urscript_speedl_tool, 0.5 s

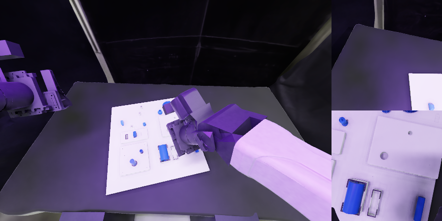R 68 414 133, -18 92 35, 91 2 41, 40. L -335 292 219, -14 66 73, 98 -1 21, 73. Camera 510, 0 82 57, 100 0 0

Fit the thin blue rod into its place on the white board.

speedl(in_tool([-0.018, 0.065, 0.009, -0.09, 0.00, 0.21]), a=5) # right
rq_move(115) # right
speedl(in_tool([0.000, 0.000, 0.000, 0.00, 0.00, 0.00]), a=5) # left
rq_move(3) # left
